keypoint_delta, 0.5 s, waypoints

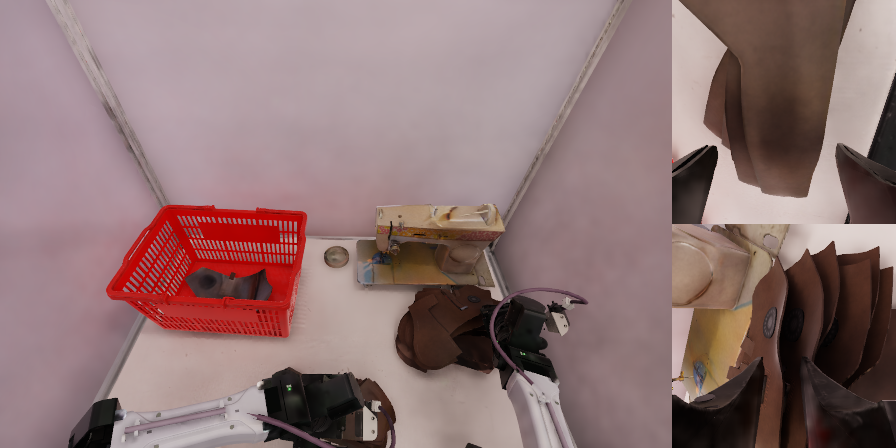R 388 715 398, 40 53 74, 36 65 -67, 25. L -43 757 183, 26 95 20, -4 21 -98, 84. Camera 878, 0 71 71, 100 0 0

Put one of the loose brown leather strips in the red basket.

R500500500498498503502503497 L500509497503500495503498503
